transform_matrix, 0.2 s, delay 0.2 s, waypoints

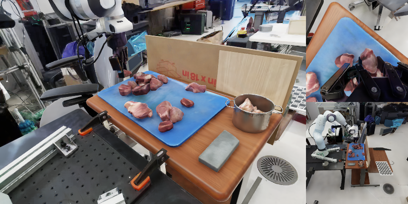R 522 271 69, -1 2 -100, 78 63 1, 40. Camera 169 -349 358, 52 66 -54, 73 -67 -11
matrix: -0.626 0.780 -0.009 0.522 0.780 0.626 0.020 0.271 0.021 0.005 -1.000 0.069; gripper: 0.040

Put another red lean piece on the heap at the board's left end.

matrix: -0.616 0.788 -0.005 0.530 0.788 0.616 0.003 0.274 0.005 -0.002 -1.000 0.039; gripper: 0.001
